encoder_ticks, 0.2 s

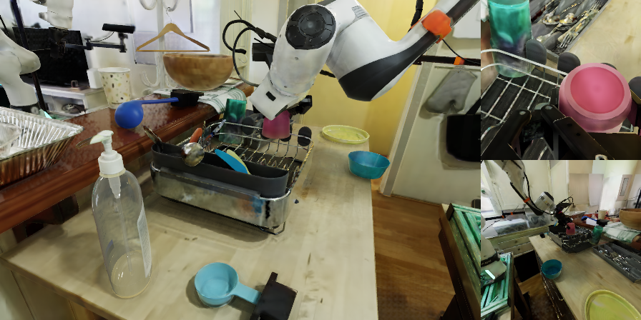R joints -3 7 12 -128 -71 124 -57, 587 -69 190, 32 -72 -61, -91 -42 1, 62. Camera 388 611 396, 36 -82 -44, -91 -42 4
2010,2130,2190,594,1242,3461,1395,62

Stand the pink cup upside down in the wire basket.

2010,2148,2193,615,1228,3446,1410,21
